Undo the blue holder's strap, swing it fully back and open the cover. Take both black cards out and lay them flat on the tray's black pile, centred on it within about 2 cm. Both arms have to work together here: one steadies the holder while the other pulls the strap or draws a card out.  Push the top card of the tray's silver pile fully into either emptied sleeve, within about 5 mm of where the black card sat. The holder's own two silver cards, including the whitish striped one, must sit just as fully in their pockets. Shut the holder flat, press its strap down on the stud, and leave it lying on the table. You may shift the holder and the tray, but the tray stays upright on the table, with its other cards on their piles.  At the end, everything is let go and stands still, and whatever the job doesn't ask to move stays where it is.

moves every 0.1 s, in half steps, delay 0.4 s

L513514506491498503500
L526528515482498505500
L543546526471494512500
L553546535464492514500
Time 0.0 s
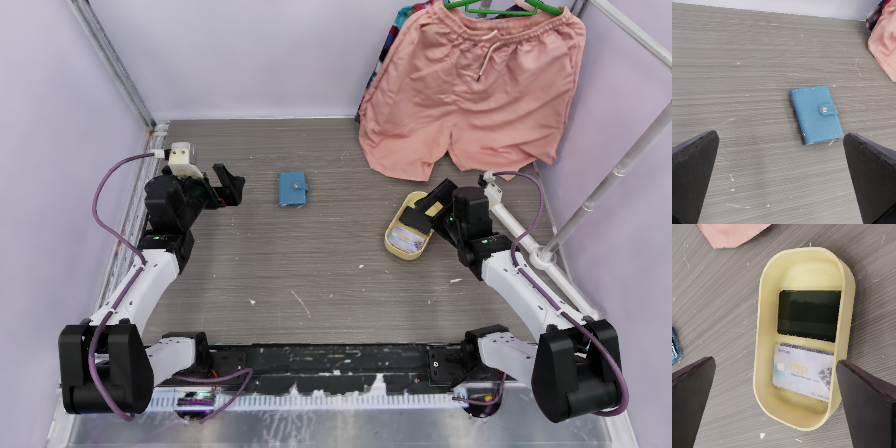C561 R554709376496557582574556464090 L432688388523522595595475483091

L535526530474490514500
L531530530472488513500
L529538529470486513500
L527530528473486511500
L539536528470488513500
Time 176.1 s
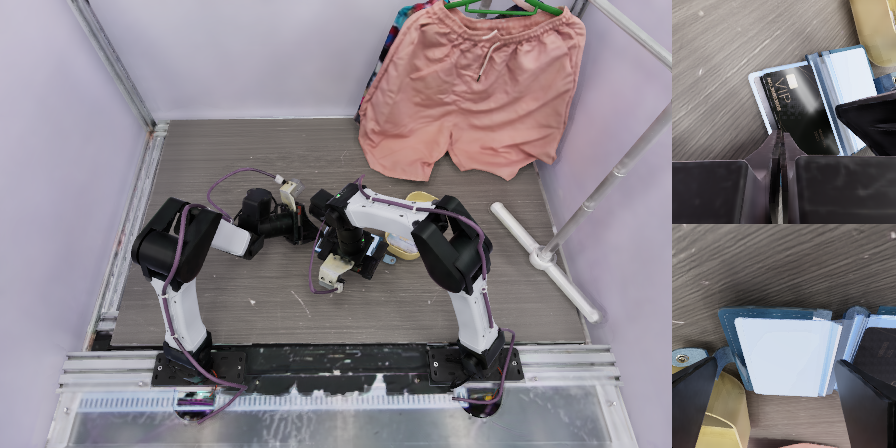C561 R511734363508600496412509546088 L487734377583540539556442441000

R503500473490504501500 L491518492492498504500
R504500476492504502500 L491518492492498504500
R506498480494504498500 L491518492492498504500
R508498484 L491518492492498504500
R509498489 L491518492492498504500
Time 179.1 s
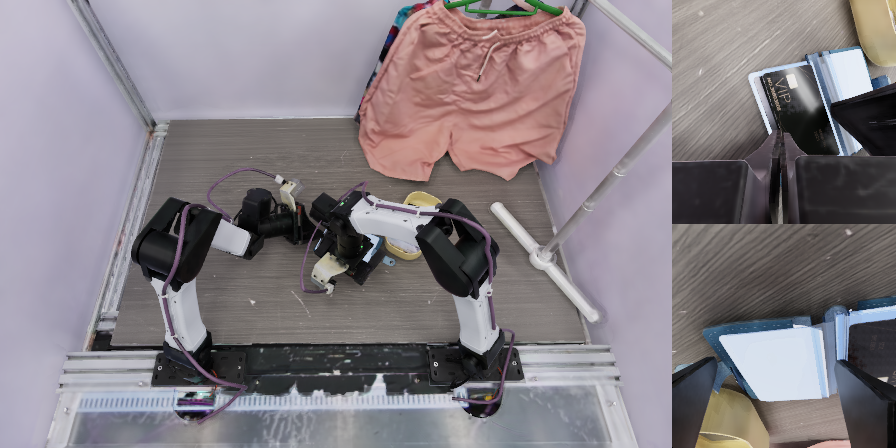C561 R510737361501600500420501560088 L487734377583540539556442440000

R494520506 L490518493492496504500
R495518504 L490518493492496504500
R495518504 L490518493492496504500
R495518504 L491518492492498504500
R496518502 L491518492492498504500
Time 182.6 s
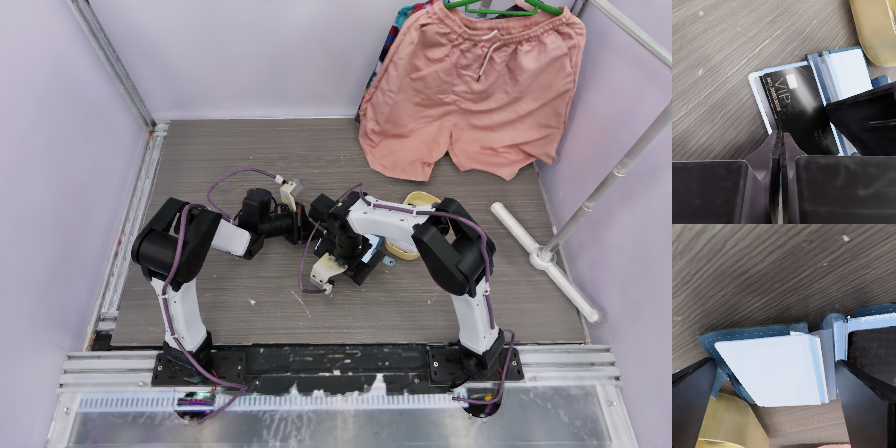C561 R510738361502600499421502561088 L487734377583540539556442440000

R489496509 L491518492492498504500
R489496509 L491518492492498504500
R489496509 L490518493494496506500
R493488507 L490518493492496504500
R497480505 L490518493492496504500
R501474503 L491518492492498504500
R502468501 L491518492492498504500
R502468501 L491518492492498504500
R502468501 L491518492492498504500
R498472503 L491518492492498504500
R495474504 L491518492492498504500
R491478506 L491518492492498504500
R488480507 L491518492492498504500
R488482507 L491518492492498504500
R489484505 L491518492492496504500
R491486506 L491518492492496504500
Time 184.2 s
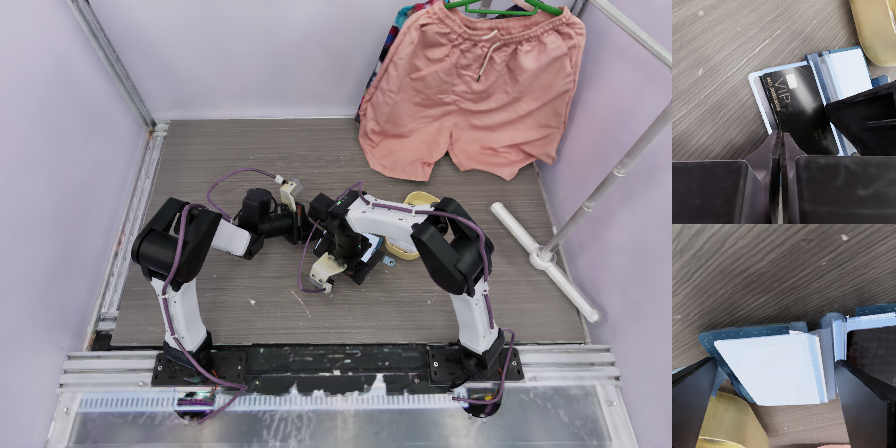C561 R510738361503600498421503561087 L487734377583540539556442440000

R492488504 L491518492492498504500
R496488502 L491518492492498504500
R508492491 L491518492492498504500
R517494485494500494500 L491518492492498504500
R520494484493500493500 L491518492492498504500
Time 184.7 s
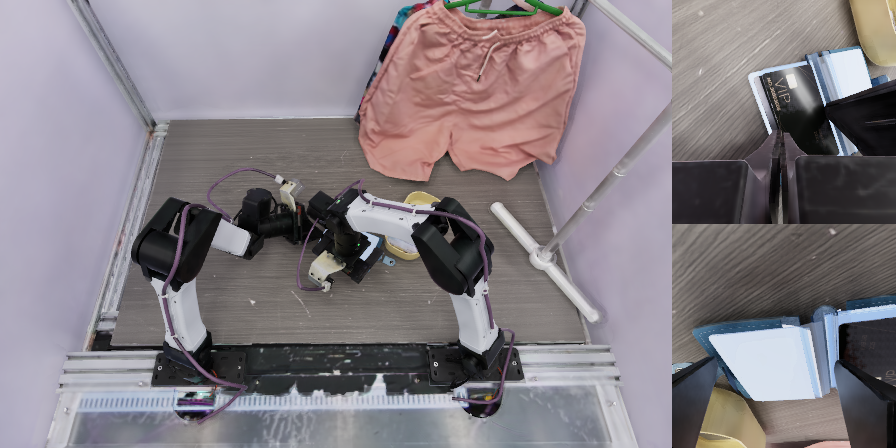C561 R508736362501600500420500561087 L487734377583540539555442440000

R520494484494500494500 L491518492492498504500
R516494487496500495500 L491518492492498504500
R510494492 L491518492492496504500
R506494494 L490518493492496504500
R505496496 L491518492492498504500
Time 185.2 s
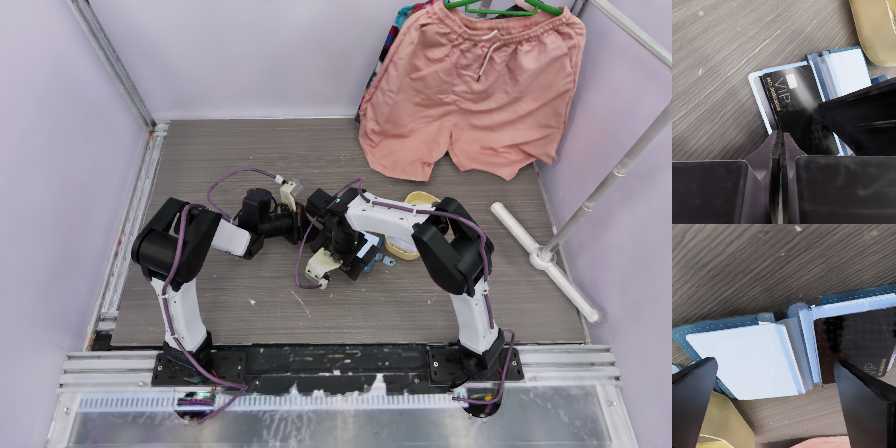C561 R506736363498600501420498560087 L487734377583540539555442440000

L491518492492498504500
L491518492492498504500
R503504499 L491518492492498504500
R504506498 L491518492492498504500
R504506498 L491518492492498504500
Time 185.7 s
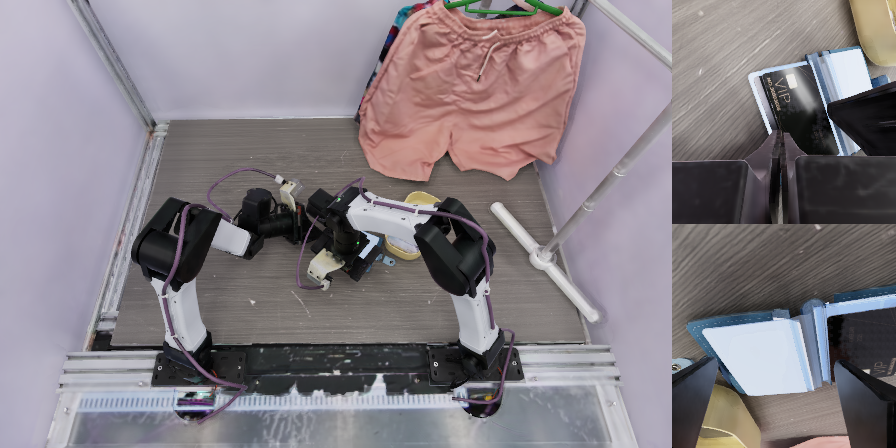C561 R508735362499600500420499560087 L487734377583540539555442440000

R504506498 L491518492492496504500
R503506499 L491518492494496506500
R501504498 L491518492492498504500
L491518492492498504500
L491518492492498504500
L491518492492498504500
L491518492492498504500
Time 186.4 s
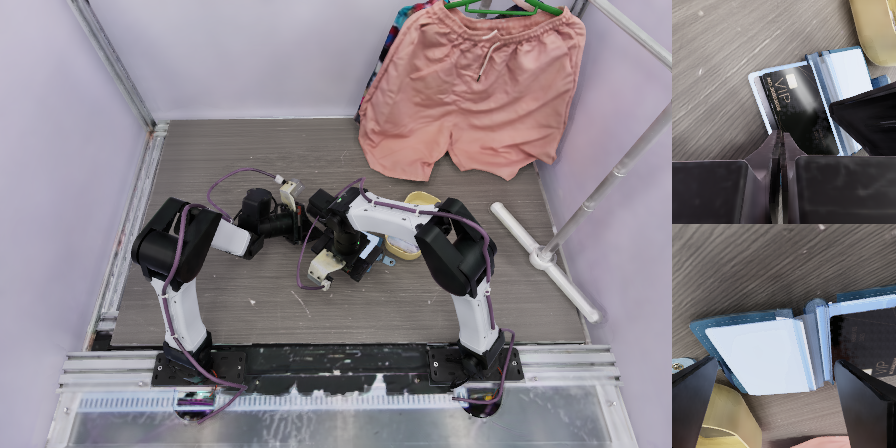C561 R508735362500600500420500560087 L487734377583540539555442440000

L491518492492498504500
L491518492492498504500
L491518492492498504500
R501506503 L490518493492496504500
R502510501 L490518493494496506500
R500514500 L491518492492496504500
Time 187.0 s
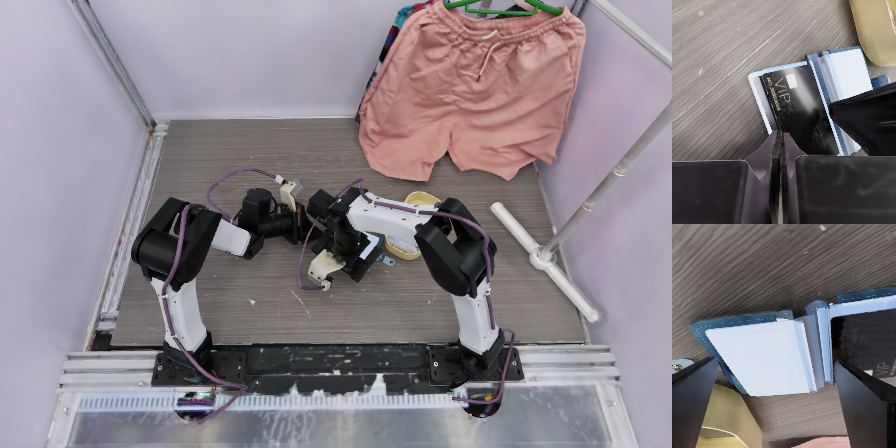C561 R508735362499600500420499560087 L487734377583540539555442440000

R500518500 L491518492492498504500
R500518500 L491518492492498504500
R502522501 L491518492492498504500
R500524500 L491518492492498504500
R500526500 L491518492492498504500
R500528500 L491518492492498504500
R502532501 L491518492492498504500
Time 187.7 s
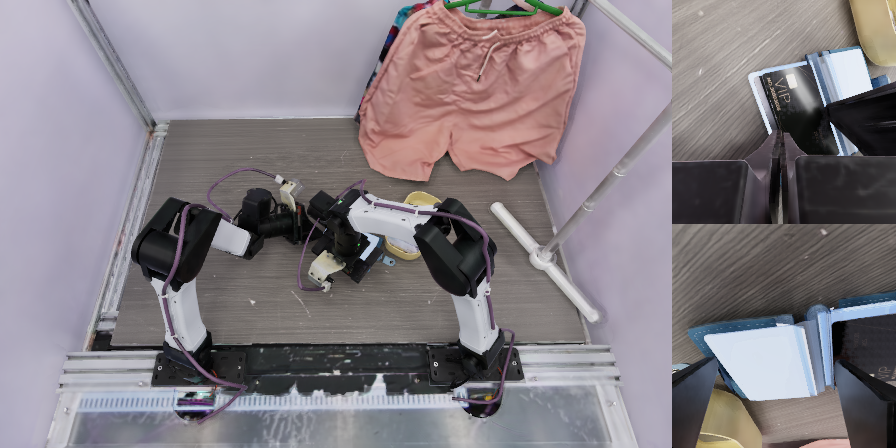C561 R508736362499600500420499560087 L487734377583540539555442440000

R502532501 L491518492492496504500
R500532500 L491518492492496504500
R500530500 L491518492492498504500
R500530500 L491518492492498504500
R500530500 L491518492492498504500
R500530500 L491518492492498504500
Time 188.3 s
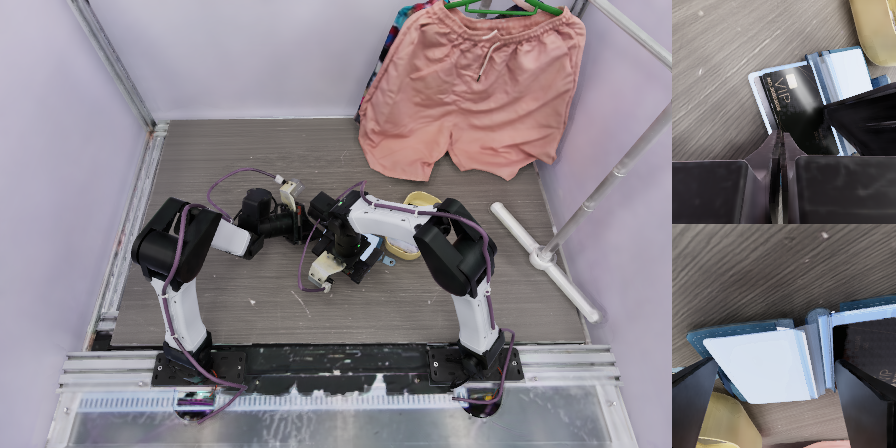C561 R508737362499600501420499560087 L487734377583540539555442440000

R500530500 L491518492492498504500
R502530501 L491518492492498504500
R500530500 L491518492492496504500
R500530500 L491518492492496504500
R500530500 L491518492492498504500
R500530500 L491518492492498504500
R502530501 L491518492492498504500
R501530498496500495496 L491518492492498504500
R504530498494500494500 L491518492492498504500
R504532498494500491494 L491518492492498504500
R508530496492500490500 L491518492492498504500
R509530494491500489495 L491518492492496504500
R509530494491500489500 L490518493494496506500
R510532492491500489500 L490518493492496504500
R512532489491500489500 L491518492492498504500
R512532489491500489500 L491518492492498504500
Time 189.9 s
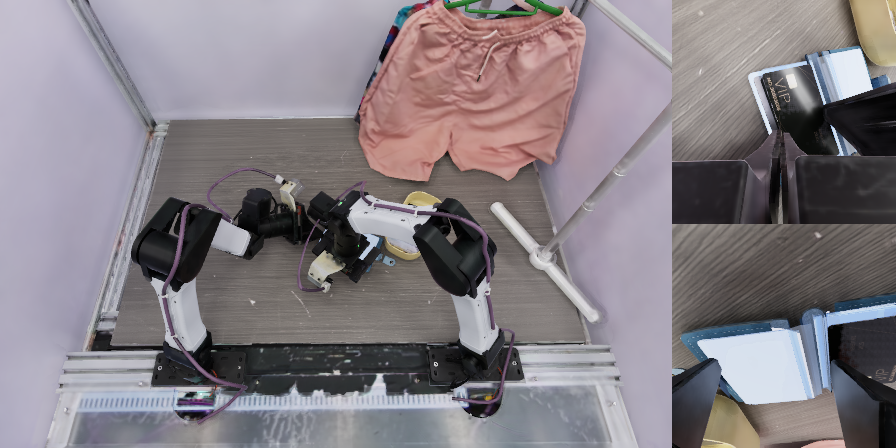C561 R508737362498600502420497560081 L487734377583540539555442440000

R512532489491500489500 L491518492492498504500
R514532490491500489500 L491518492492498504500
R514532490491500489500 L491518492492498504500
R514532490491500489500 L491518492492498504500
R512532489491500489500 L491518492492498504500
R512532489491500489500 L491518492492498504500
R512532489491500489500 L491518492494496506500
R514532490491500489500 L490518493494496506500
R514532490491500489500 L491518492492498504500
R514532490491500489500 L491518492492498504500
R512532489491500489500 L491518492492498504500
R512532489491500489500 L491518492492498504500
R512532489491500489500 L491518492492498504500
R514532490491500489500 L491518492492498504500
R509532494491500489495 L491518492492498504500
R505530496492500490495 L491518492492496504500
R506530494492500490494 L490518493492496504500
R508530491491500492500 L491518492492498504500
R508530491491500492495 L491518492492498504500
R509530489491500492500 L491518492492498504500
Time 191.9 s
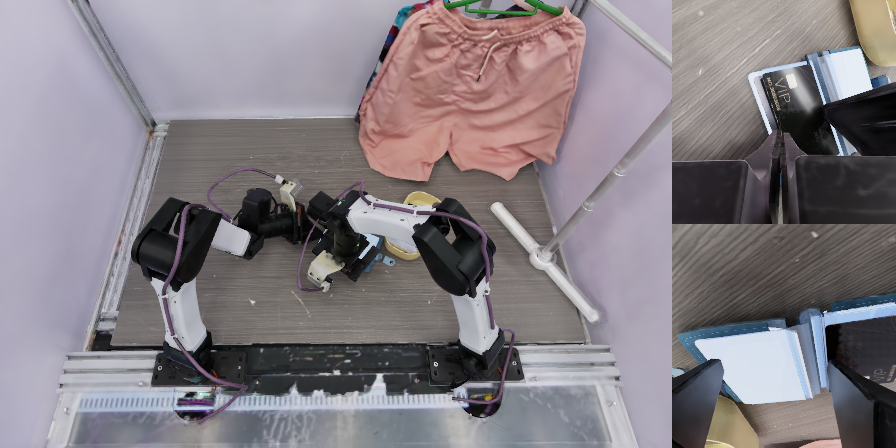C561 R507737363498600502420498560076 L487734377583540539555442440000

R509530489491500492500 L491518492492498504500
R511528488491500492500 L491518492492498504500
R511528488491500492500 L491518492492498504500
R511528488491500492500 L491518492492496504500
R511528488491500492500 L491518492494496506500
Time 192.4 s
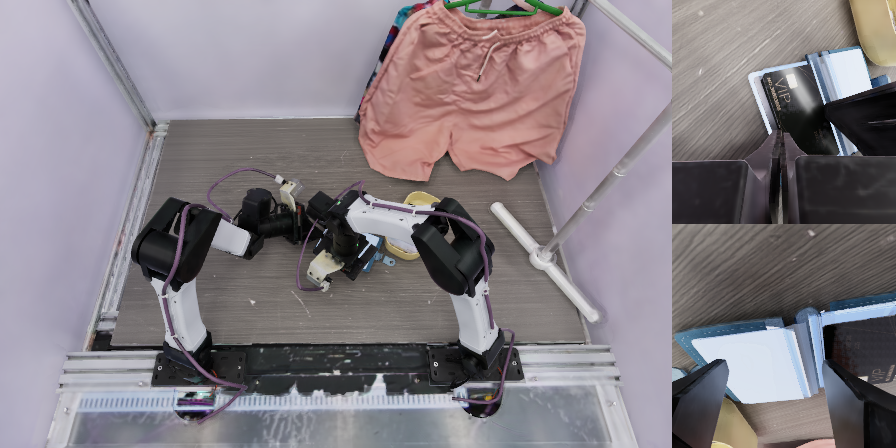C561 R507737363499600502420498560070 L487734377583540539555442440000

R511528488491502492500 L491518492492496504500
R511528488491502492500 L491518492492498504500
R511528488491502492500 L491518492492498504500
R511528488491502492500 L491518492492498504500
R511528488491502492500 L491518492492498504500
R512528489491502492500 L491518492492498504500
R512528489491502492500 L491518492492498504500
R511528488491502492500 L491518492492498504500
R511528488491502492500 L491518492492498504500
R511528488491502492500 L491518492492496504500
R508528491491502492500 L491518492492496504500
R506526494491502492500 L491518492492496504500
R507526493491502492508 L491518492492498504500
R508526491490502493508 L491518492492498504500
R509526489490502493512 L491518492492498504500
R508528491492502494506 L491518492492498504500
R507528490492502497508 L491518492492498504500
R506528492 L491518492492498504500
R504530493497500501500 L491518492492498504500
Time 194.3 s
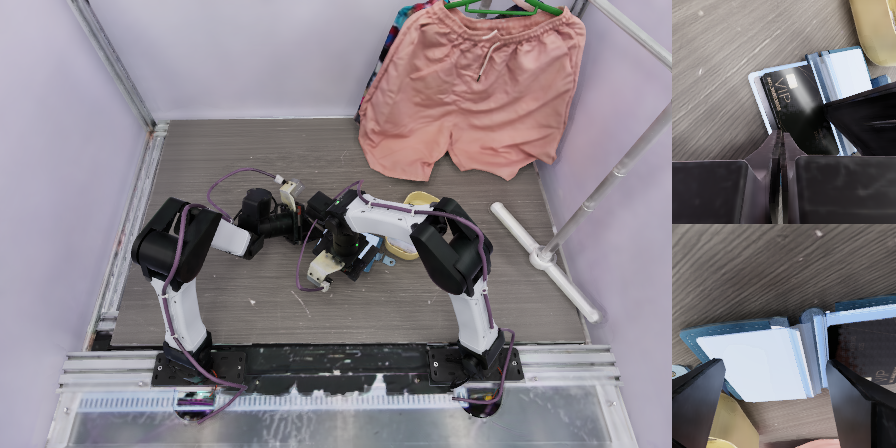C561 R508737363501600501420500560076 L487734377583540539555442440000

R503532495499500504500 L491518492492498504500
R503532495 L493518493492496504500
R503532495498500506500 L491518492492496504500
R503530495 L491518492492496504500
R503530495 L491518492492498504500
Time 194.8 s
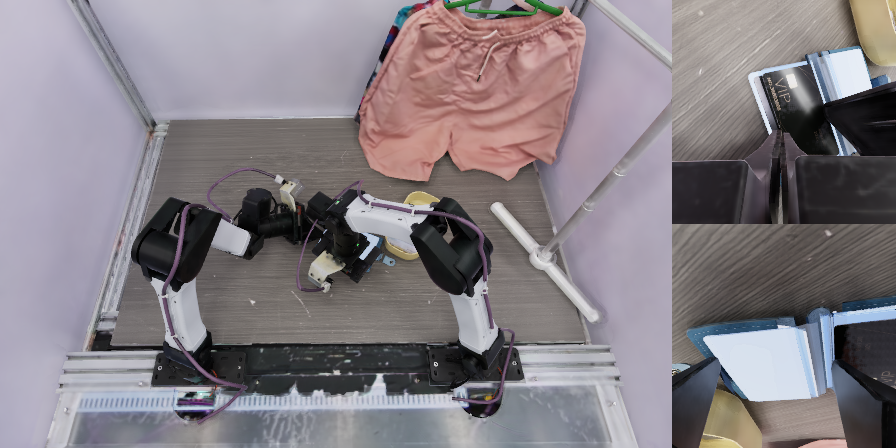C561 R509737362502600501420501560084 L487734377583540539555442440000

R503530495 L491518492492498504500
R504530493 L491518492492498504500
R503530495 L491518492492498504500
R503530495 L491518492492498504500
R502530494 L491518492492498504500
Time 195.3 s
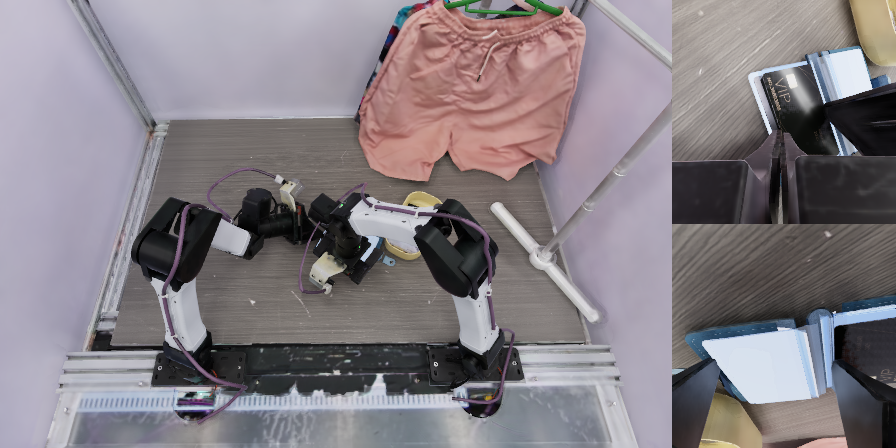C561 R509737362499600503420497560084 L487734377583540539555442440000

R504530493 L491518492492498504500
R504530493 L491518492492496504500
R503530495 L491518492492496504500
R503530495 L491518492492498504500
R503530495 L491518492492498504500
R504530493 L491518492492498504500
R503530495 L491518492492498504500
R504530493 L491518492492498504500
R501530496494500501495 L491518492492498504500
R497530498494500501495 L491518492492496504500
R499530497496500499493 L491518492492496504500
R501530496494500498495 L491518492492496504500
R503530495494500498493 L491518492492498504500
R504530493494500498493 L491518492492498504500
R504530493494500498490 L491518492492498504500
R504530493494500501493 L491518492492498504500
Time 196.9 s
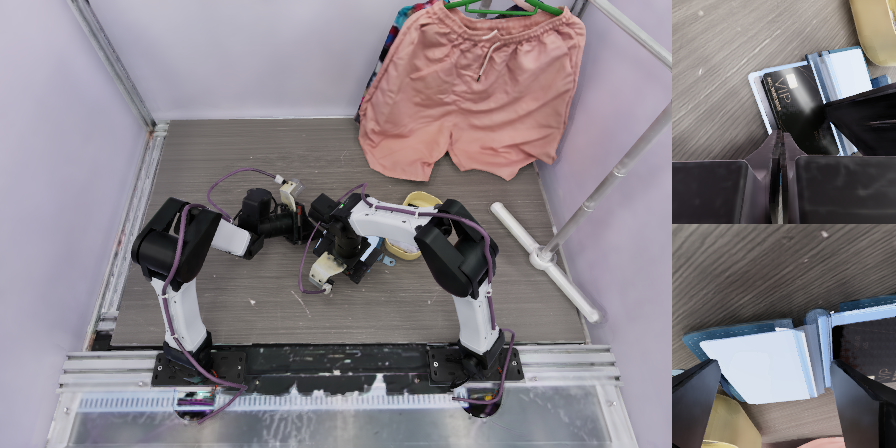C561 R508737362498600504420497560081 L487734377583540539555442440000

R503530495494500501494 L491518492492498504500
R498526499 L491518492492498504500
R497526498 L491518492492498504500
R497526498 L491518492492498504500
R497526498 L491518492492496504500
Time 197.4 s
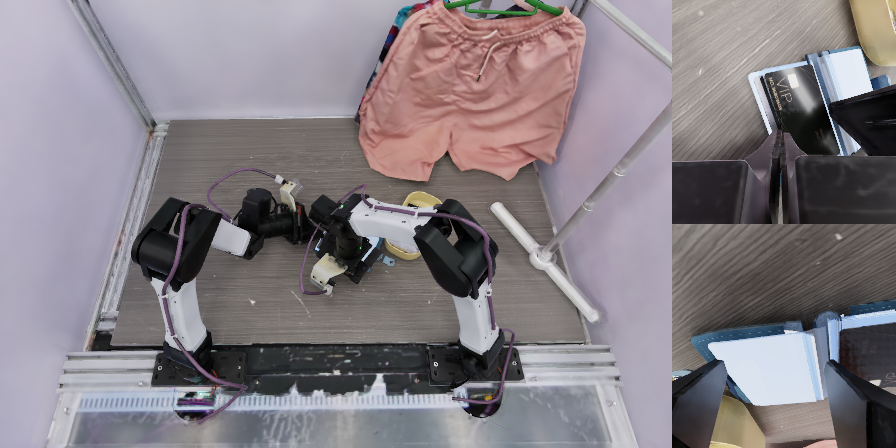C561 R509738362500600503420498560072 L487734377583540539555442440000

R498526499 L491518492492496504500
R497526498 L490518493492496504500
R497526498 L491518492492498504500
R498526499 L491518492492498504500
R498526499 L491518492492498504500
R497526498 L491518492492498504500
R497526498 L491518492492498504500
R497526498 L491518492492498504500
R498526499 L491518492492498504500
R497526498 L491518492492496504500
R498514499 L491518492494496506500
R499500497494500501500 L491518492492496504500
R501488498 L491518492492498504500
R501478498 L491518492492498504500
R496476502494500501512 L491518492492498504500
R493476503494500501512 L491518492492498504500
R490476508498500503509 L491518492492498504500
R493482507 L491518492492498504500
R497492505 L491518492492498504500
R497498505 L491518492492496504500
R497502505 L491518492492496504500
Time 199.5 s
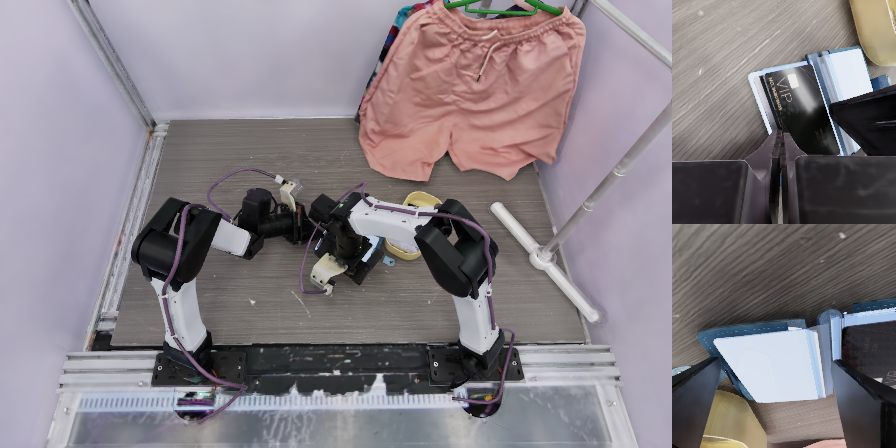C561 R509737361500600501420500560083 L487734377583540539555442440000

R497506505 L491518492492498504500
R497512505 L491518492492498504500
R497516505 L491518492492498504500
R498518503 L491518492492498504500
R499522502 L491518492492498504500
R503526499 L491518492492498504500
R503530499 L490518493494496506500
R503530499 L491518492492496504500
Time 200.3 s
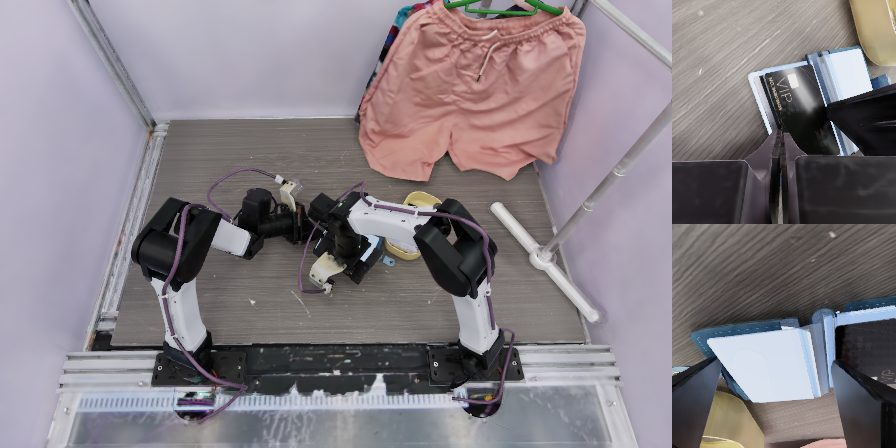C561 R509737362500600502420499560083 L487734377583540539555442440000

R503530499 L491518492492498504500
R503530499 L491518492492498504500
R503530499 L491518492492498504500
R503530499 L491518492492498504500
R503530499 L491518492492498504500
R503530499 L491518492492498504500
R503530499 L491518492492496504500
R503530499 L491518492492496504500
R503530499 L491518492492498504500
R503530499 L491518492492498504500
R503530499 L491518492492498504500
R503530499 L491518492492498504500
R503532499 L491518492492498504500
R503536499 L491518492492498504500
R503536499 L493518493492496504500
R503536499 L491518492492496504500
R501536498 L491518492492496504500
R501536498 L491518492492498504500
R503536499497500501496 L491518492492498504500
R504536498 L491518492492498504500
R505536496496500499495 L491518492492498504500
R506536494 L491518492492498504500
R508536496 L491518492492498504500
R508536496 L491518492492498504500
R508536496 L491518492492496504500
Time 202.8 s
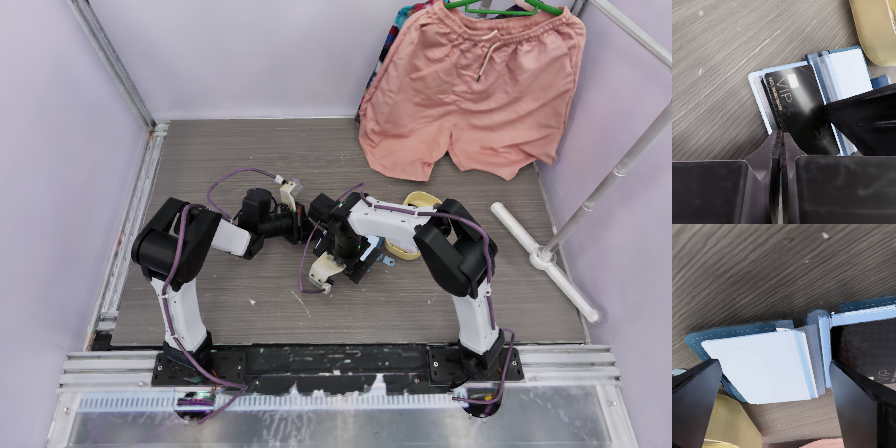C561 R508737362499600503420498560080 L487734377583540539555442440000

R508536496 L490518493494496506500
R509536494 L491518492492496504500
R508536496 L491518492492498504500
R508536496 L491518492492498504500
R509536494 L491518492492498504500
R508536496 L491518492492498504500
R509536494 L491518492492498504500
R508536496 L491518492492498504500
R508536496 L491518492492498504500
R509536494 L491518492492496504500
R509536494 L491518492492496504500
R508536496 L491518492492496504500
R508536496 L491518492492498504500
R508536496 L491518492492498504500
R506536494494500498495 L491518492492498504500
R505536496494500498505 L491518492492498504500
R505536496494500498500 L491518492492498504500
R505536496494500498500 L491518492492498504500
R506536494494500498504 L491518492492498504500
R506536494494500498500 L491518492492496504500
R506536494494500498490 L491518492492496504500
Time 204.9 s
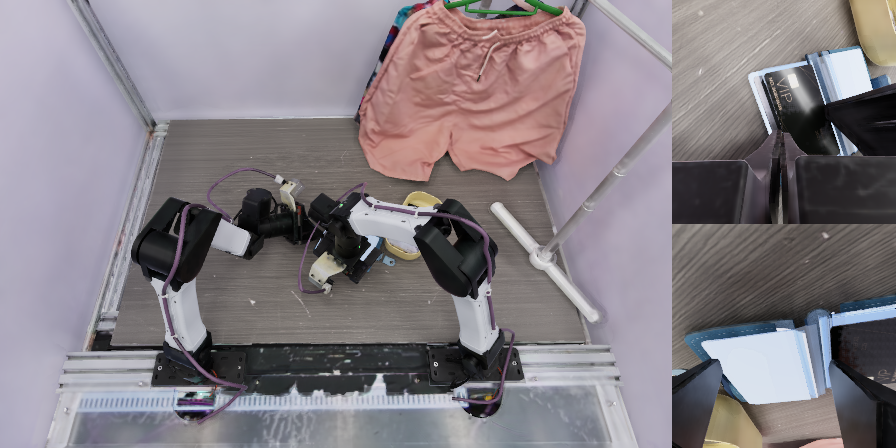C561 R508737362499600503420497560079 L487734377583540539555442440000

R506536494494500498504 L491518492492496504500
R506536494 L491518492492498504500
R501530498 L491518492492498504500
R500530500 L491518492492498504500
R500530500 L491518492492498504500
R500530500 L491518492492498504500
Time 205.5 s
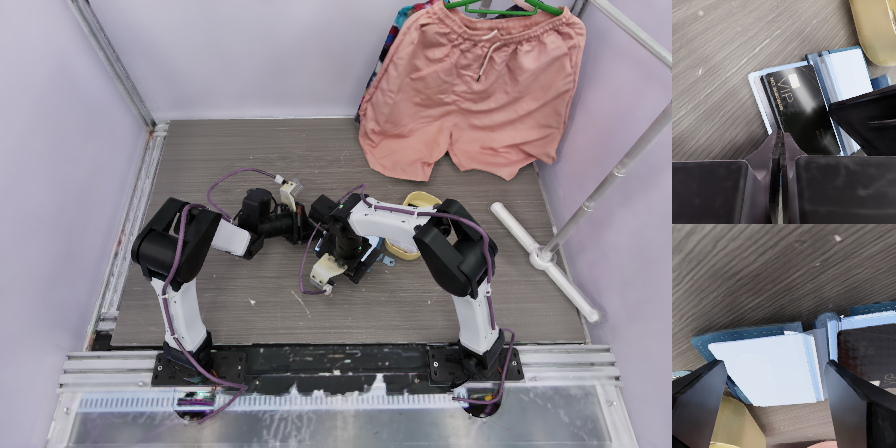C561 R509738361500600502420499560072 L487734377583540539555442440000

R500530500 L491518492492498504500
R500530500 L491518492492498504500
R500530500 L491518492492496504500
R500530500 L490518493494496506500
R500530500 L491518492492496504500
R500530500 L491518492492498504500
R500530500 L491518492492498504500
R500530500 L491518492492498504500
R500530500 L491518492492498504500
R500530500 L491518492492498504500
R500530500 L491518492492498504500
R500530500 L491518492492496504500
R501524498500500507500 L491518492492496504500
R502518497506500513500 L491518492492498504500
R503514495509500518495 L491518492492498504500
R503512495510500521495 L491518492492498504500
R497514486504500515500 L491518492492498504500
R487514479501500510500 L491518492492498504500
R481516471497500505500 L491518492492498504500
R478518464 L491518492492496504500
R469518456494500506500 L490518493494496506500
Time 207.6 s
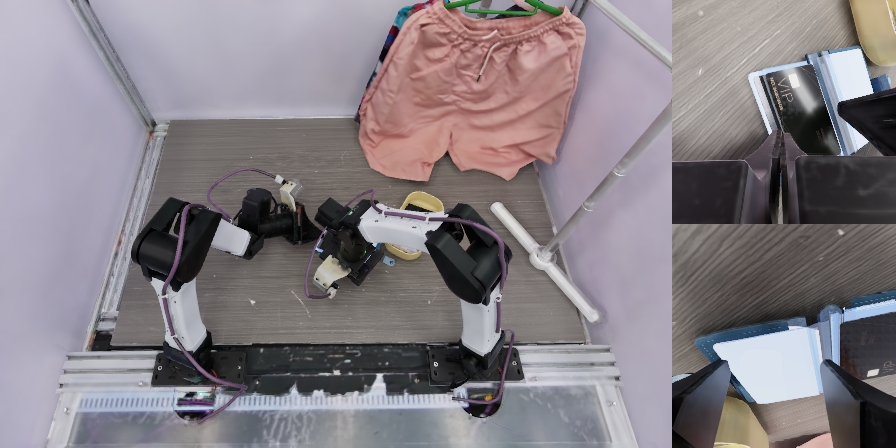C561 R510737361492599509421488560067 L487734377583540539555442440000

R464518450492500509500 L491518492492496504500
R466518451489502509500 L491518492492498504500
R461518450485502512500 L491518492492498504500
R458516448484502513500 L491518492492498504500
R455516448484502513500 L491518492492498504500
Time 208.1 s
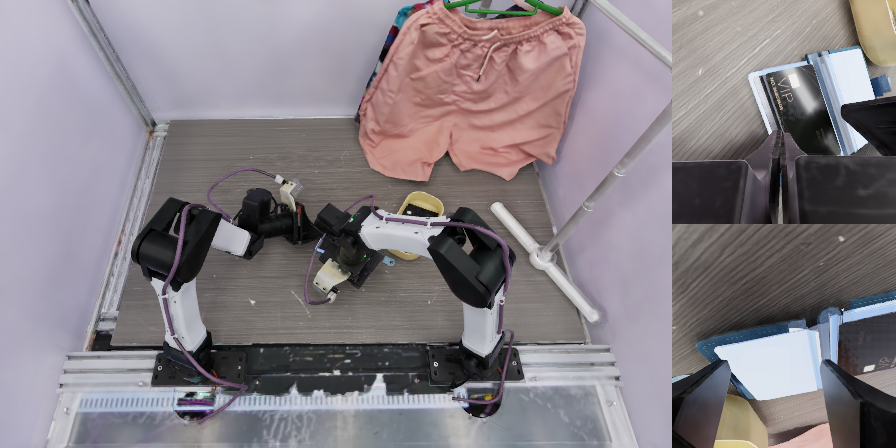C561 R509737360494599514420487559067 L487734377583540539555442440000

R456516451483500515500 L493518493492498504500
R453516455483500515500 L493518493492498504500
R453516459484500516500 L493518493492498504500
R449516457484500516500 L491518492492498504500
R450516460484500516500 L493518493492498504500
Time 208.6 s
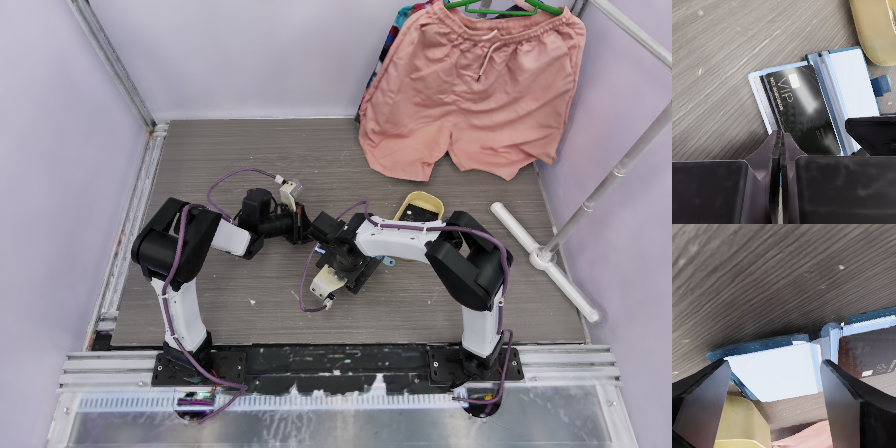C561 R508737357496599515420488559067 L487734377583540539555442440000

R452516463484500516500 L493518493492498504500
R460514473486502514500 L493518493492496504500
R466512480488502514500 L493518493492496504500
R466512480488502514500 L493518493492498504500
R466512480488502514500 L493518493492498504500
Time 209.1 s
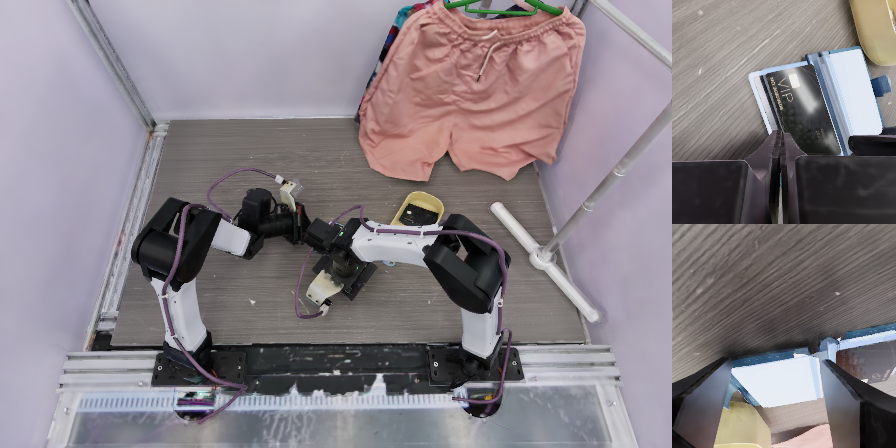C561 R506737354495599514420488558067 L487734377583540538555442440000

R466512480488500514500 L493518493492498504500
R466512480487500513500 L493518493492498504500
R466512480487500513500 L493516493492498504500
R466512480487500513500 L493518493492498504500
R466512480488500514500 L493518493492498504500
